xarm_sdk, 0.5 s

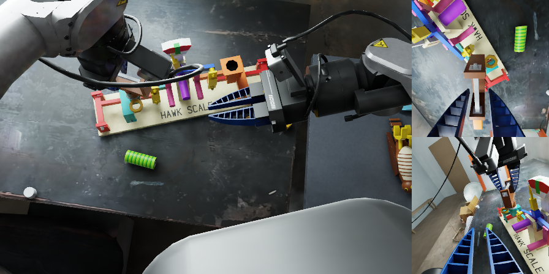R 366 -68 177, 8 98 -15, 91 -14 -38, 18. L 484 90 153, 1 2 -100, -84 55 0, 31. Camera 126 7 869, 28 -7 -96, -23 -97 0
right.set_servo_cartesian([366.2, -68.5, 176.9, -111.9, -65.6, 15.3])
right.set_gripper_position(151)
left.set_servo_cartesian([483.9, 90.4, 153.3, 179.9, 1.0, -123.1])
left.set_gripper_position(256)

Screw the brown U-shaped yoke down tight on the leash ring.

right.set_servo_cartesian([366.0, -68.4, 176.8, -111.9, -65.6, 15.5])
right.set_gripper_position(156)
left.set_servo_cartesian([474.8, 74.1, 195.1, 180.0, 0.3, -122.5])
